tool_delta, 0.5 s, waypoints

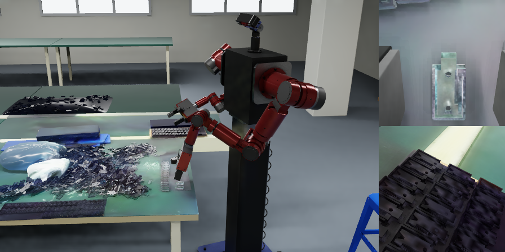R -97 761 2205, -85 41 -33, -46 -28 84, 78. L -50 809 1578, -31 95 2, 7 0 100, 36. Camera 855, 0 34 94, 100 0 0

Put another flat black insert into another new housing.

L618508545498524505501
